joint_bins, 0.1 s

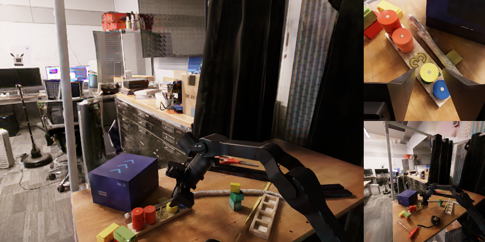R joints -3 134 124 -54 -25 -41, 558 40 54, 42 40 -82, 69 -72 0, 46. Camera 51 462 506, 71 -65 -27, -68 -73 -2

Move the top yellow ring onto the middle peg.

128 128 125 131 128 128 138
